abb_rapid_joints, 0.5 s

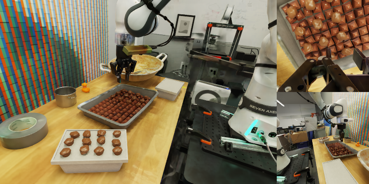R joints 1 18 5 -122 -2 141 30, 568 51 129, -1 0 -100, 38 92 -1, 40. Camera 213 680 414, 35 -83 -43, -90 -43 9
MoveAbsJ [0.7,18.5,4.5,-122.2,-2.4,140.7,29.6], vmax, fine, tool0;
g_MoveTo 40.1;

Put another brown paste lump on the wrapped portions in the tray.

MoveAbsJ [5.9,11.9,6.7,-127.7,-2.3,139.8,40.2], vmax, fine, tool0;
g_MoveTo 39.6;
